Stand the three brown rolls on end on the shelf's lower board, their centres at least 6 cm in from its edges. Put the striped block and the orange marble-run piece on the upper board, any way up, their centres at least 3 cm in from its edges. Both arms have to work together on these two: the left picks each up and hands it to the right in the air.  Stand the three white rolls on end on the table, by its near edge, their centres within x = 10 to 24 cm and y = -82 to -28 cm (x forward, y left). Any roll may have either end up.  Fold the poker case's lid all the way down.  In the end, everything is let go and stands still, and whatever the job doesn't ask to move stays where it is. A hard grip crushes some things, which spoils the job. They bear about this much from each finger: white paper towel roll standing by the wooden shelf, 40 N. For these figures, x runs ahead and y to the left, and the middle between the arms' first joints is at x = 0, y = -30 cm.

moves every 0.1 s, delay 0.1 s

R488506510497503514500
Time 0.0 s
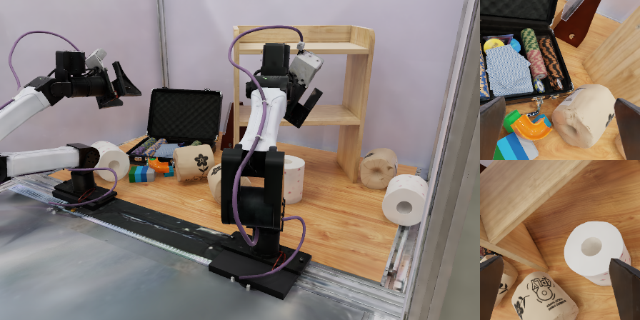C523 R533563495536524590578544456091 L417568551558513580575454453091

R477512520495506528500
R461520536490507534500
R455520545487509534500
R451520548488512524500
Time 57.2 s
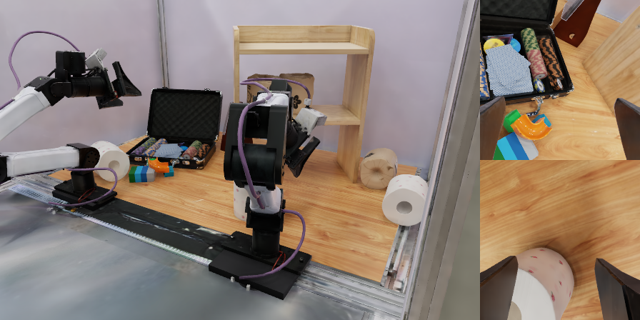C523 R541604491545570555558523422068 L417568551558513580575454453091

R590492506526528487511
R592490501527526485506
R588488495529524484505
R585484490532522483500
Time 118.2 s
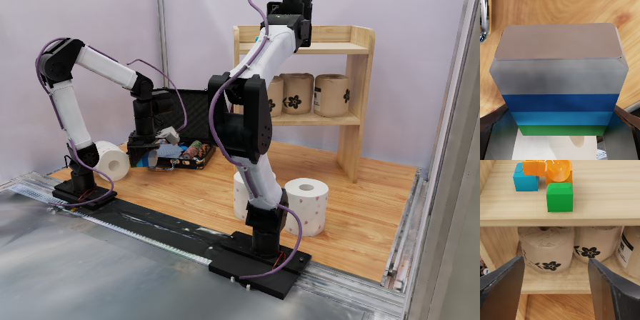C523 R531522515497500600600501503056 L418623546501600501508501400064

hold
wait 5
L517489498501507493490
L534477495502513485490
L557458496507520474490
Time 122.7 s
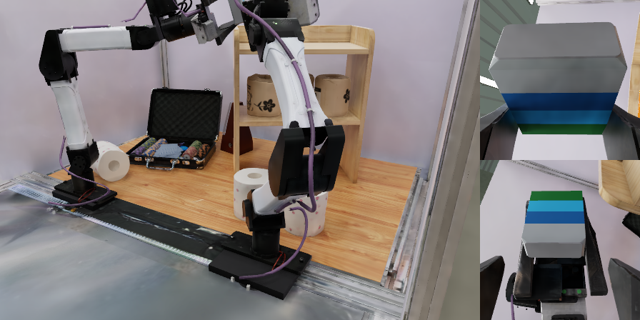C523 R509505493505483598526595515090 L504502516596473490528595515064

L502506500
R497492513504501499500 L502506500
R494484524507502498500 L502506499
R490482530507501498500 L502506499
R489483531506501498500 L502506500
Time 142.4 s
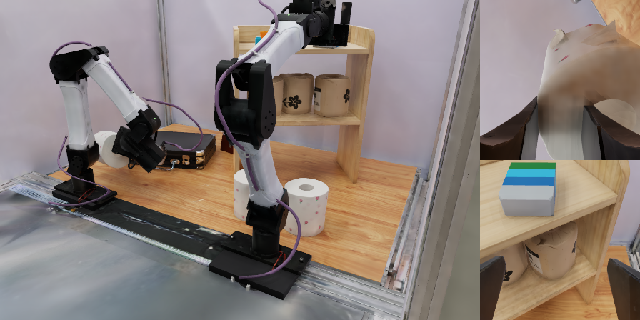C523 R561521518547499588588500453088 L410605545478542588475585454031

L570499471474496459490
L573496468473494456490
L575495465472493454490
L577496463471491456490
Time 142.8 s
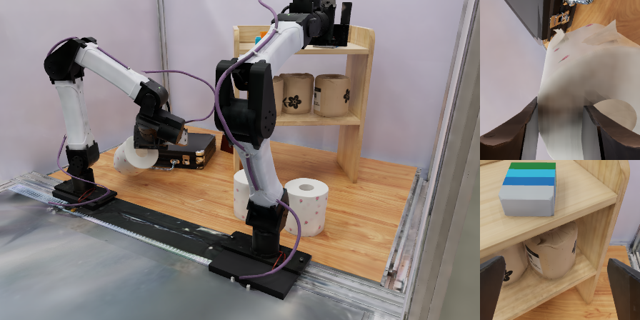C523 R561521518547499588588500453088 L429603537493564576507577436031

L579498461470490456490
L583497458467489457490
L587497457465489458490
L591497456463491462490
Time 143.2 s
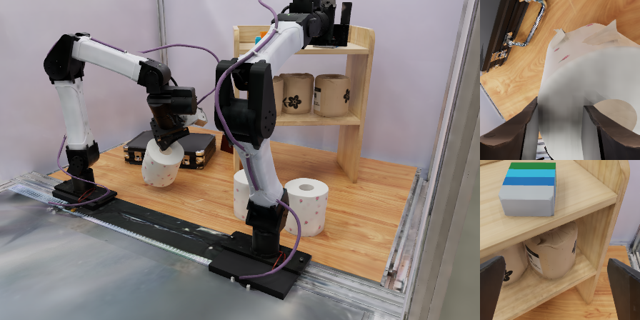C523 R561521518547499588588500453088 L448602527513582556536549421030

L595495454462494463490
L589495461466498469490
L583495467470502473490
L557511480480502481490
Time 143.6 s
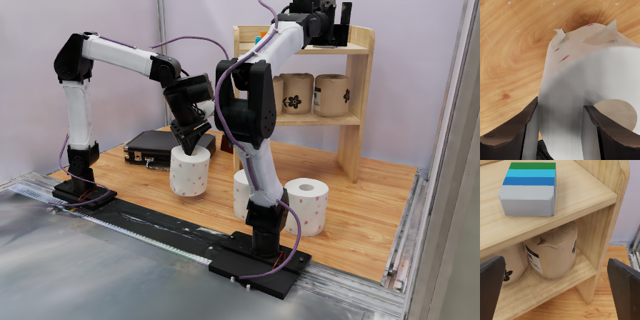C523 R561521518547499588588500453088 L467603516529590531549514414030

L535526490489501488490
L519528495495500491490
L512528498498500493490
L515519498498500492490
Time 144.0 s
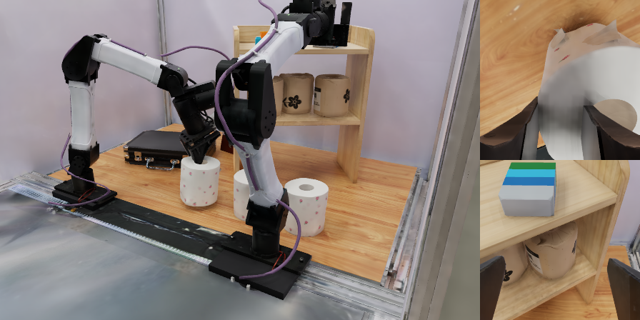C523 R561521518547499588588500453088 L471613514530593522549505413030

L519512497497500490490
L524508494495500488490
L528504491494500486490
L529503492494500487490
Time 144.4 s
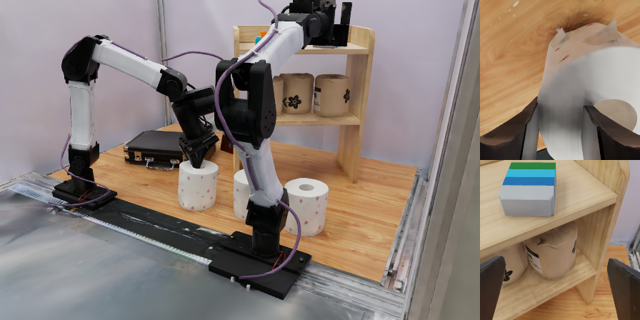C523 R561521518547499588588500453088 L471614514531593522549505413030

L528503492494500487490
L527503493494500487490
L526504493495500488490
L523504494495500489490
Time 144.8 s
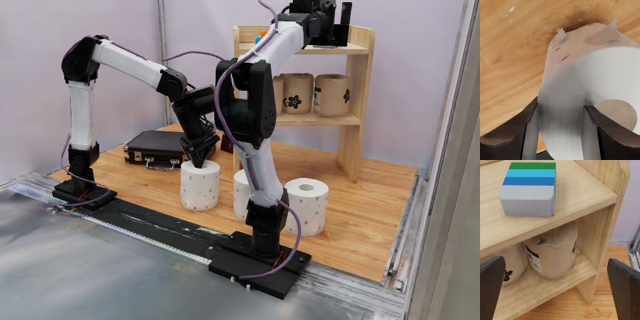C523 R561521518547499588588500453088 L473613513533592521549503413030

L522504494495499490490
L520503494495499490490
L520502494495500491490
L519502495496500491490
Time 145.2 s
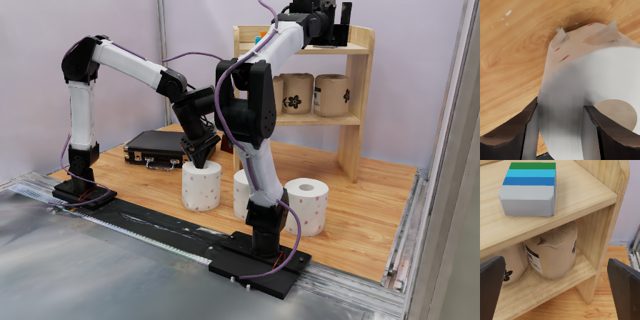C523 R561521518547499588588500453088 L473614513534592521549502413030

L519502495496500491490
L519502495496500491490
L518502495496500492490
L518501495496500492490
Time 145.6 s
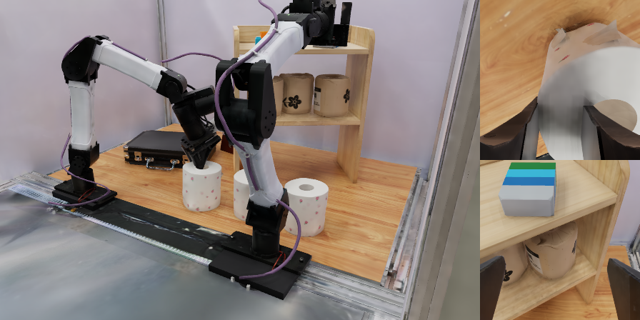C523 R561521518547499588588500453088 L474614513535592521549501413030

L518501495496500492490
L518501495496500492490
L517501495497500492490
L517501495497500492490
L517501495497500492490
L508500498499500497514
L498499500501500501514
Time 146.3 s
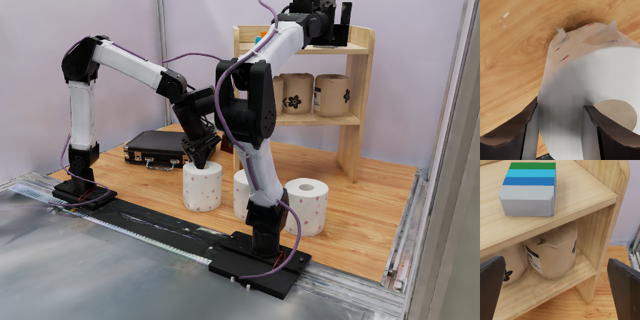C523 R561521518547499588588500453088 L474614513535591520549500413030

L507492503507499490513
L518485506513498477500
L512485506516499475500
L504484508517500476500
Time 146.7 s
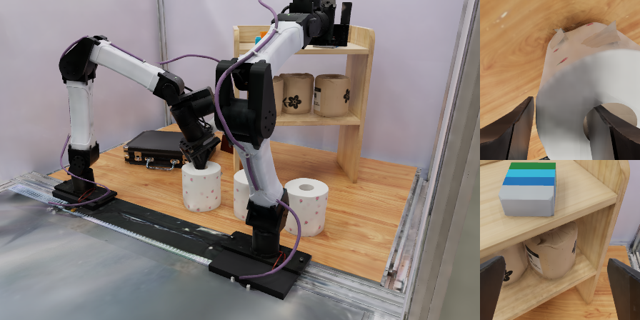C523 R561521518547499588588500453088 L473615512540589522549500413043

L500471508513499485500
L498461507509499491500
L501451506505499494508
L503444504503499494508
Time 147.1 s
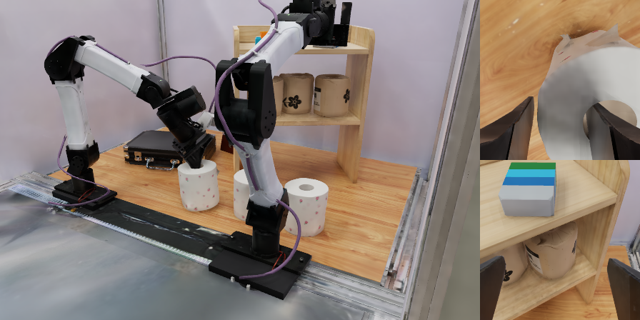C523 R561521518547499588588500453088 L471612513548583530548503413044

L509433504502499491507
L513427504503499490500
L512442504503499490500
L508461504503499492500
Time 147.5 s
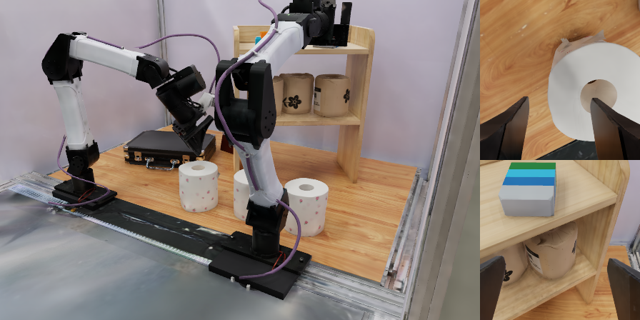C523 R561521518547499588588500453088 L473597513551581530549501413051

L502481505503499495500
L502485505503499495500
L506483504503499494500
L507483503503499493500
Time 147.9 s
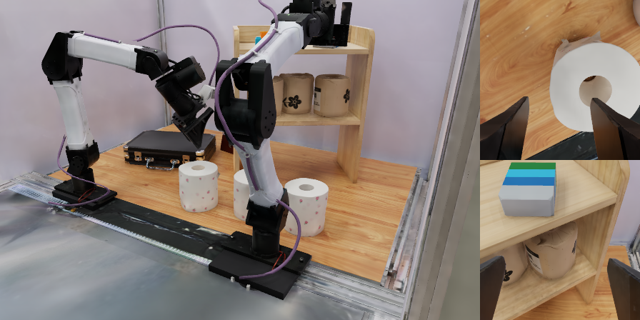C523 R561521518547499588588500453088 L472594513550581530549502413051

L507483503502499493500
L507484502502499493500
L507487501501500494500
L506492500500500496500
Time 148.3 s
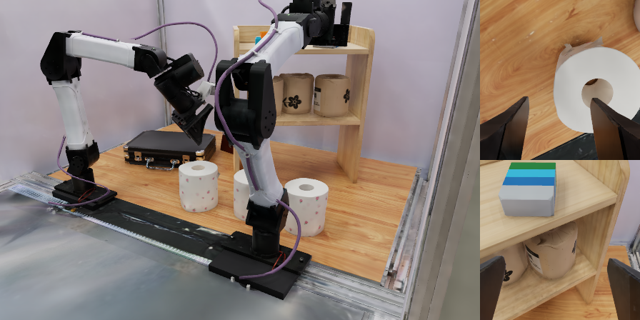C523 R561521518547499588588500453088 L473591514552579532550502413051

L505497499
L503500499
L502502499
L501503500
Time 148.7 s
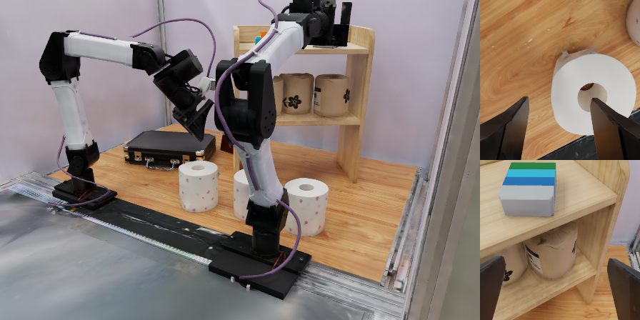C523 R561521518547499588588500453088 L474589514555577532550501414051

L500503499
L500504500
L500504499
L500503500
L500503499
L499503499
L499502499
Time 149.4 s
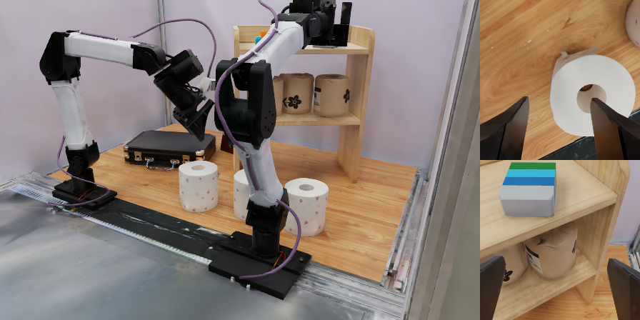C523 R561521518547499588588500453088 L475589514555577533550501414051

hold
hold
hold
hold
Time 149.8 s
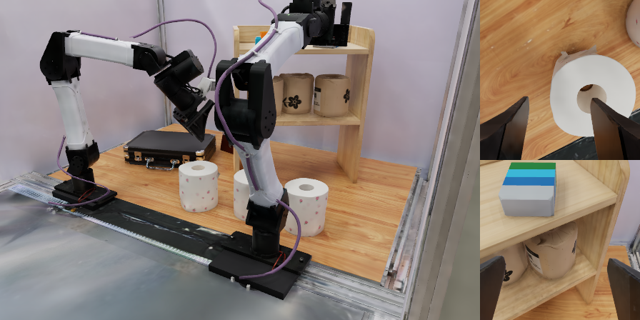C523 R561521518547499588588500453088 L475589514555577533550501414051

hold
hold
hold
hold
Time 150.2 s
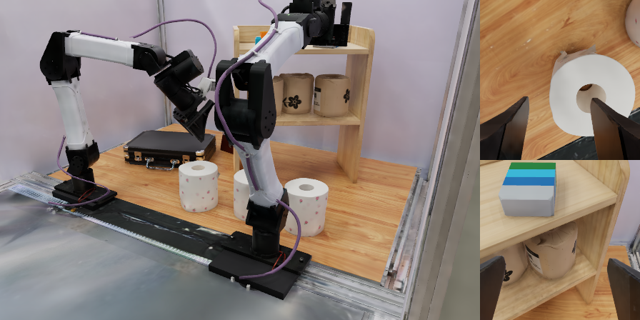C523 R561521518547499588588500453088 L475589514555577532550500413051

hold
hold
hold
hold
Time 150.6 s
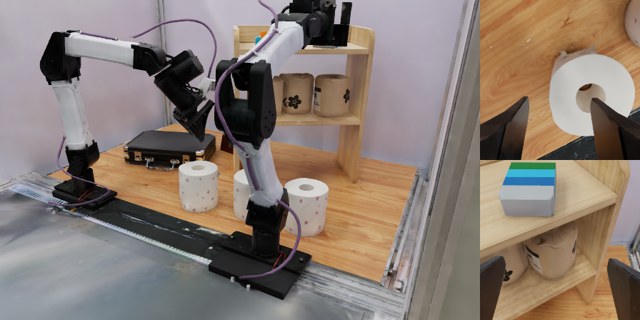C523 R561521518547499588588500453088 L475589514555577532550500413051

done
